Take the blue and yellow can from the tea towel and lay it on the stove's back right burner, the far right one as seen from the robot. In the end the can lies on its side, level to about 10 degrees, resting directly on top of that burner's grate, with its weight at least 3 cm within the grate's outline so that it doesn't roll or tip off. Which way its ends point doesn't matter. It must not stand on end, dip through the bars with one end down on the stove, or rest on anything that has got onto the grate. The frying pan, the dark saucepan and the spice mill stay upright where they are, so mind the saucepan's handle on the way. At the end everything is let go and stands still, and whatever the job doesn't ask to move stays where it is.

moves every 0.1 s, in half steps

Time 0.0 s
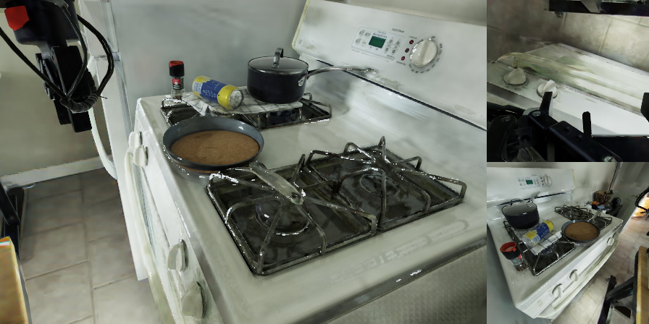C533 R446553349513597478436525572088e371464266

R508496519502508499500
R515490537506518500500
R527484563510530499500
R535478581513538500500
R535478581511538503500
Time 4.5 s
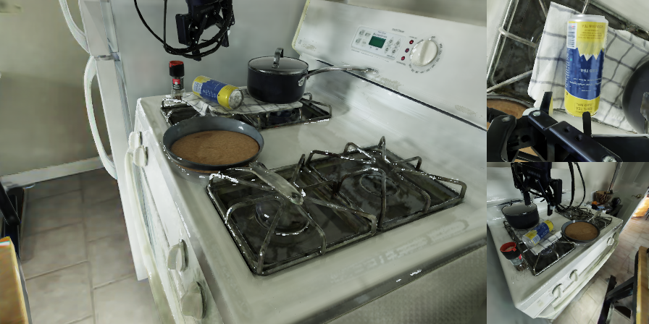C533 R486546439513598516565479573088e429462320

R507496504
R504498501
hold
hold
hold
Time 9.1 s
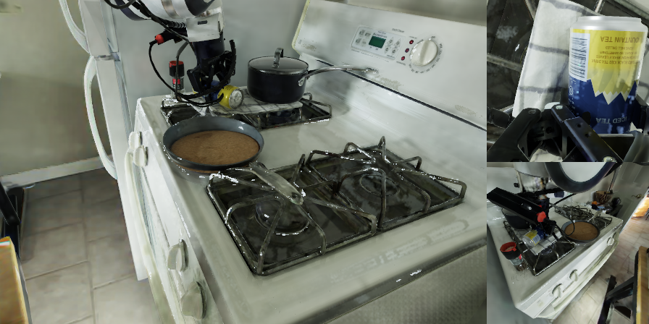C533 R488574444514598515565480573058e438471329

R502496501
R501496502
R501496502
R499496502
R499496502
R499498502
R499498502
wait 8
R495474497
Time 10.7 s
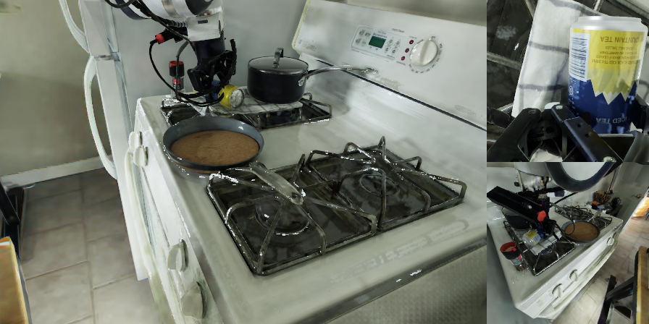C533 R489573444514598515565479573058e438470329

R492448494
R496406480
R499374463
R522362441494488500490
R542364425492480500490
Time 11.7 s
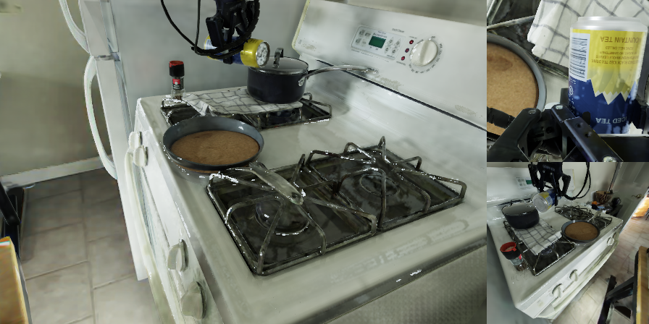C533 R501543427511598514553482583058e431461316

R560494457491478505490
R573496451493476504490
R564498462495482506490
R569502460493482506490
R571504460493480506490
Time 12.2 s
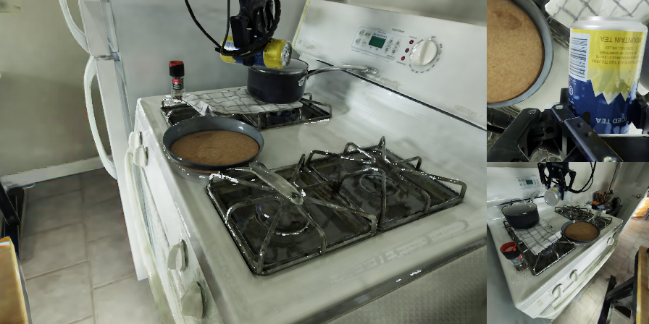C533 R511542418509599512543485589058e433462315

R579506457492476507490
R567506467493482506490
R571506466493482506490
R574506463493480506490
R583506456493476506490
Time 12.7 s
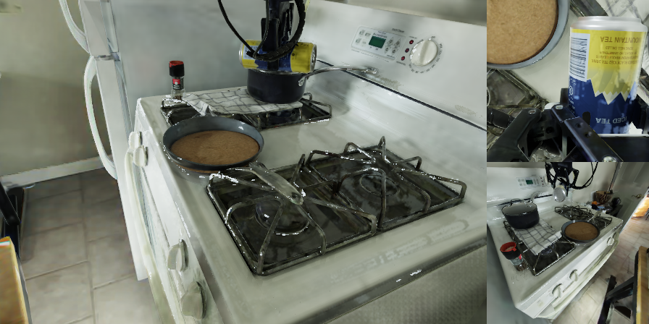C533 R523541409507599509532489594058e438464314

R569506467493482506490
R573510464493482506490
R576512462493480506490
R586512453491476505490
R574512463493482504490
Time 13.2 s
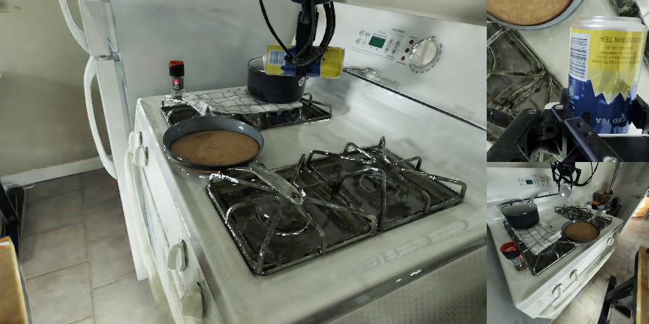C533 R534542401504600508520492598058e444467314

R578518460493482504490
R582524459490480503490
R590530452490476503490
R578528460490482501490
R581536457490482501490
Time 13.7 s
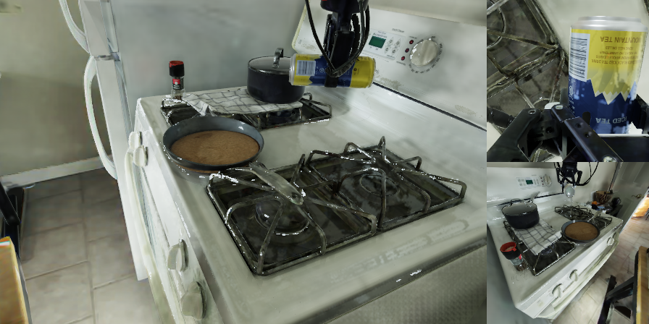C533 R546544394501600507509493599058e451472314

R583542456488480502490
R589548450486476502490
R578542460487482500490
R578550462489486499490
R578558460491490498490
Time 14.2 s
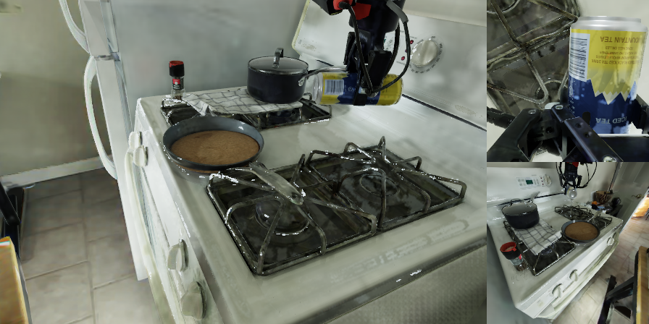C533 R557550387500600504498496600058e459478315

R579562457490492501490
R570554462492494500490
R563554466491496498490
R556550471491496498490
R549546475491496498490
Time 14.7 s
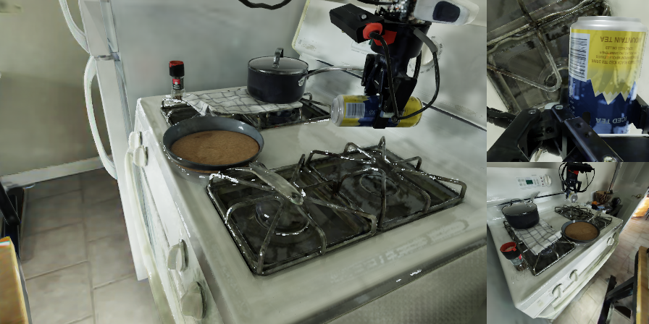C533 R565558382499600503496497600058e465485315

R546542478491498498490
R542538479493498498490
R537534478491498498490
R535532479491498497490
R533530479491498497490
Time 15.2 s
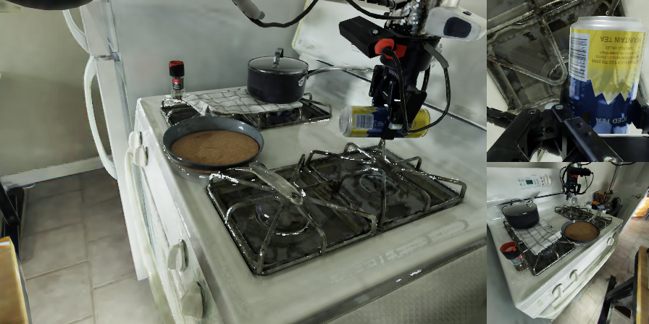C533 R569562380499600504496496600058e468489315

R532530480491498497490
R532530480491498498490
R528528483493498498490
R524524484493498498490
R521520485491498497490
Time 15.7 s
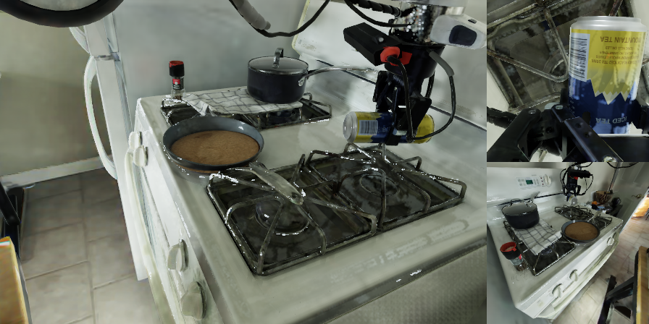C533 R571564379498600504496496600058e469491316

R519518486491498497490
R517516488491498497490
R517516488491498497490
R514516492493498498490
R509512495
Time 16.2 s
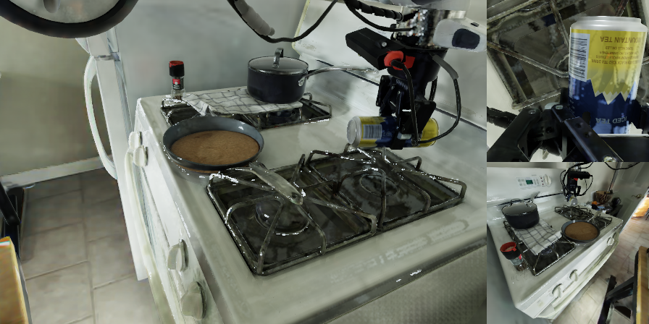C533 R573566378500600501495499600058e470492316

R503506497
hold
R498496501
R498496499
hold
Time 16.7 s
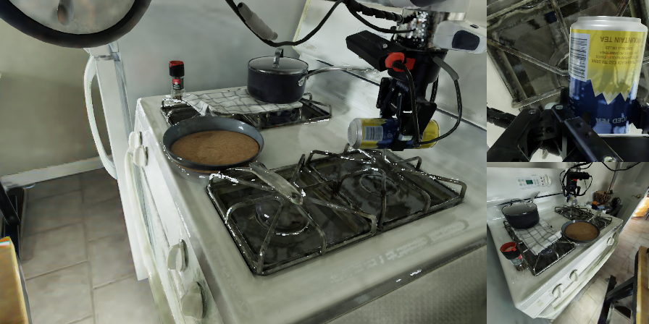C533 R574566378500600500494500600058e470494317

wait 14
R500496500
R499502498
R501508496
R501510496
R505512494
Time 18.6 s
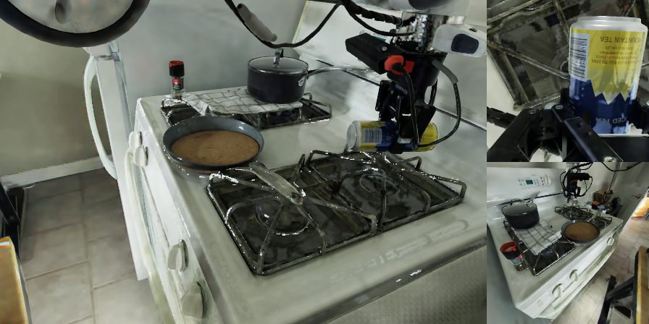C533 R573568377499600499494501600058e470493317

R505514496
R507514496
R506516498
R508518498
R506514500
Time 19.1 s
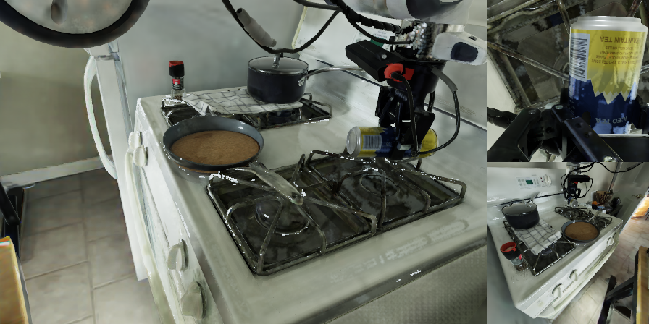C533 R573570376499600499495501600058e470493316

R506516500
R506518500
R506516500
R506518500
R507518502
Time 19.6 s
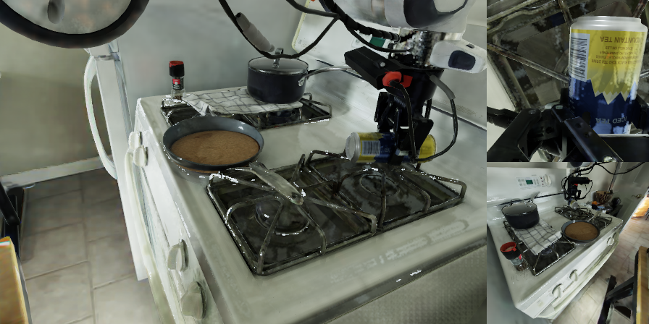C533 R573573376499600499495501600058e471493316

R507516502
R507518504
R507520504
R507522504
R507524504
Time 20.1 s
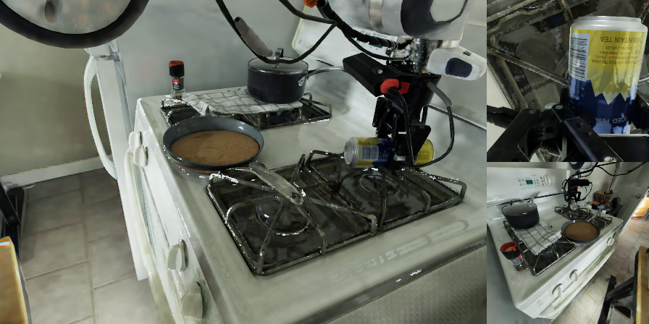C533 R573575375499600499494501600058e471493316

R507526504
R507528504
R507534504
R507538502
R500500500
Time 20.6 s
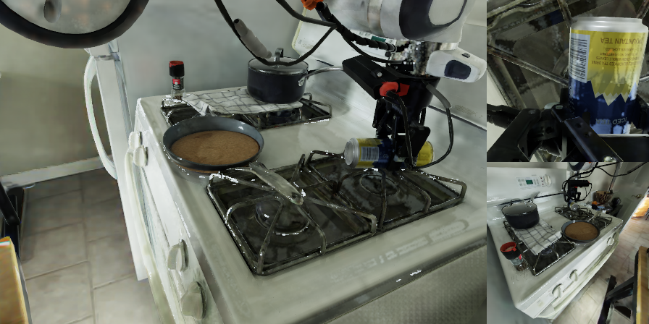C533 R574576376500600500494500600058e471493316

hold
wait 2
R500500500500500500521
R500500500500500500521
R500500500500500500521
R500502500500500500514
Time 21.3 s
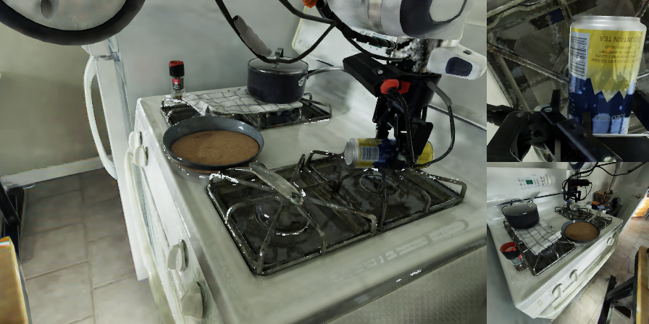C533 R574575376501600500494500600076e470493316

R498508501501500502506
R498512501
R498512501
R499508502
R501506504
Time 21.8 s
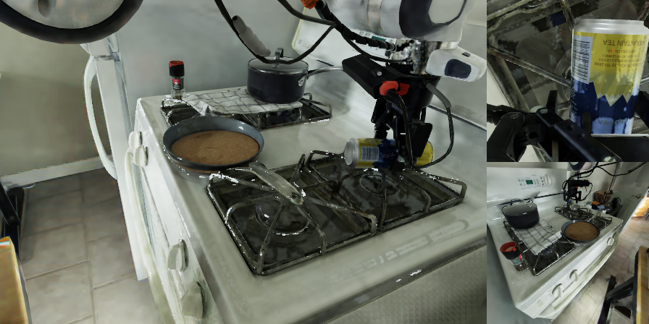C533 R573576375500600499494501600079e470493315

R503502503
R504502505
R504502505
R504480505500500500509
R504456505500500500509
R503412503500500500506
R499374504
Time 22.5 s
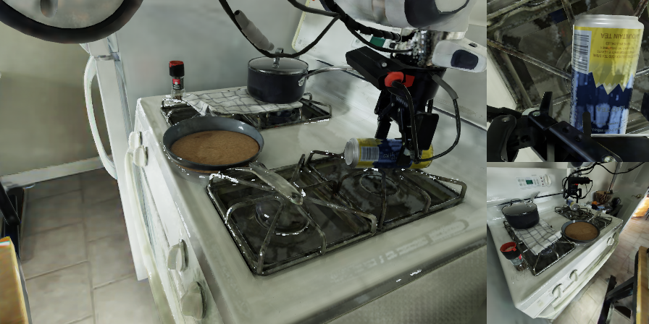C533 R574570375500600500494500600088e470493316

R495346506
R494334508
R494380508
R498434509
R502480506
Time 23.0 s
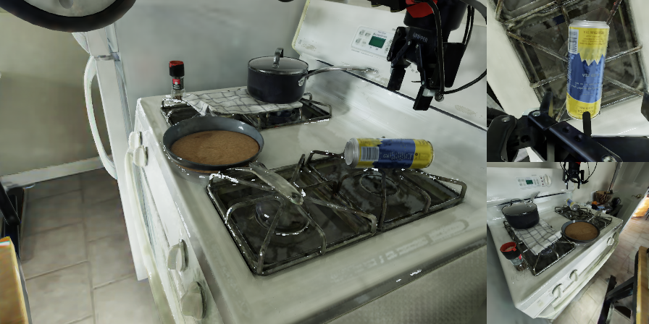C533 R573546375500600500494500600088e469492318

R504504505
R506508505
R504506505
R503500503
R503496503
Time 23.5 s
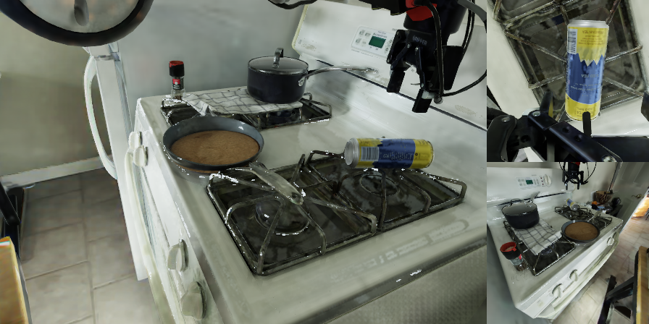C533 R573548376500600499494500600088e470494319

R500494500
R500496500
R499498498
hold
hold
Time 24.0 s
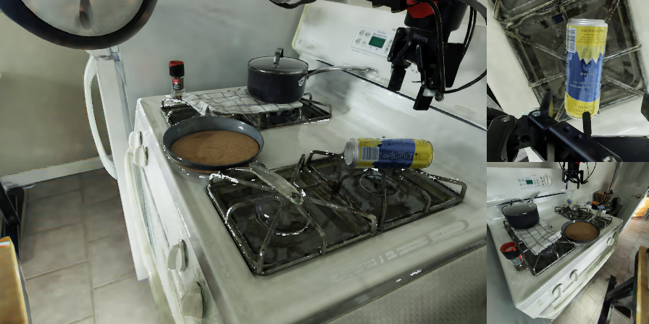C533 R574547376500600499494501600088e470495319

hold
hold
hold
hold
hold
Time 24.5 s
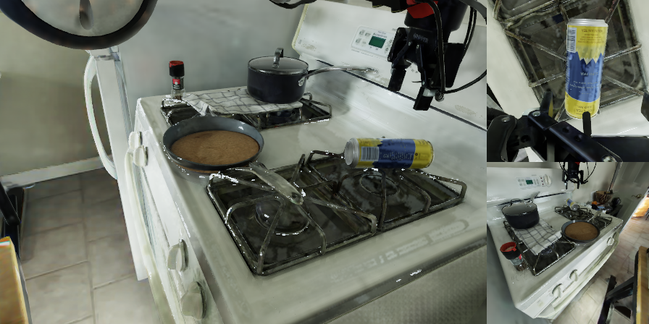C533 R574547376500600499494501600088e470495319

hold
hold
hold
hold
hold
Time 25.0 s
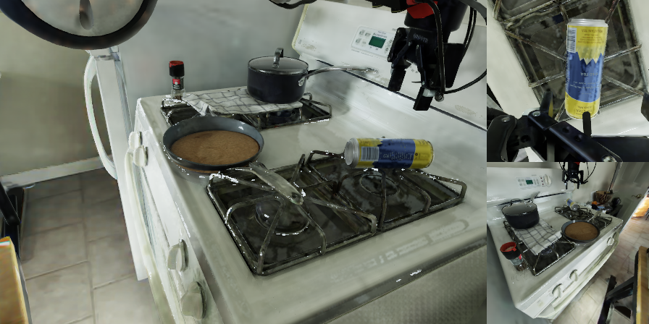C533 R574547376500600499494501600088e470495319

done
